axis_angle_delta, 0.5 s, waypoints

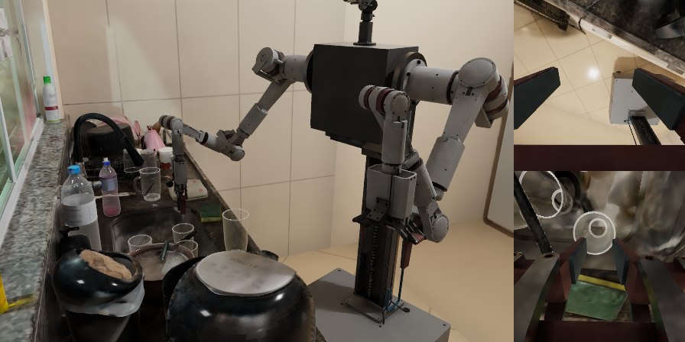R 447 -471 41, 2 4 -100, -34 -94 -4, 31. L 523 415 258, -1 3 -100, 1 -100 -3, 78. Base. Head -34 49. Camera 1234 818 730, -63 -70 -34, -74 67 0

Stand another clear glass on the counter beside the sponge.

right position: -0.4 -2.2 -2.9; rotation: 0.72 -0.09 0.69 0.4; gripper: 3.2
left position: 0.0 0.0 0.0
base: 0.0 0.0 0.0
head: 0.1 0.0
